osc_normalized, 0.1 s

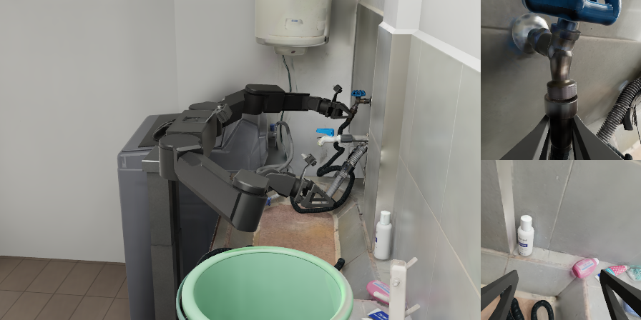R 540 -227 223, 94 -1 -34, 9 -96 26, 90. L 660 565 264, 86 -49 -15, -47 -87 16, 21. Base. Camera 461 -1589 834, -12 93 -34, 99 12 0

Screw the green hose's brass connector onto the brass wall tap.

[0.000, 0.000, 0.000, 0.000, 0.000, 0.000, -0.81, 0.000, -0.002, 0.005, 0.002, 0.006, -0.003, 1.00, 0.000, 0.000, 0.000]
